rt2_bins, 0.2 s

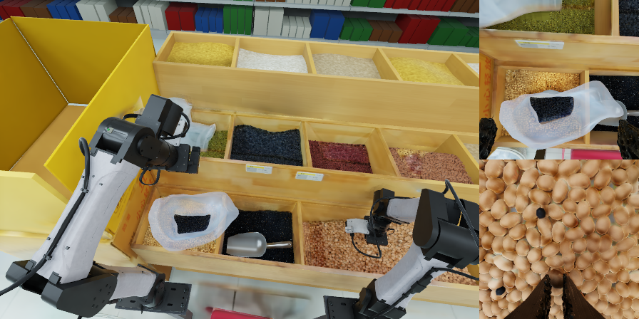R 256 -437 138, -1 -26 -97, 99 -16 4, 11. L 275 246 510, 51 -3 -86, -2 -100 3, 94. Camera -97 65 997, 63 3 -78, 7 -100 2

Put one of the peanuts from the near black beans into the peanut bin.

0 128 128 128 128 128 128 235 128 128 128 128 128 128 0
